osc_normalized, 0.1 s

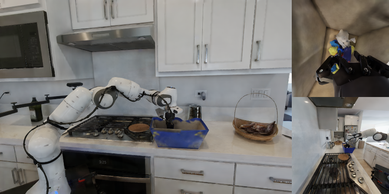R 752 -56 73, 1 9 -100, 47 88 8, 52. Camera 51 -812 519, 54 82 -17, 83 -55 -3

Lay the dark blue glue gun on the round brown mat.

[0.000, 0.000, 0.000, 0.000, 0.000, 0.000, -0.22]
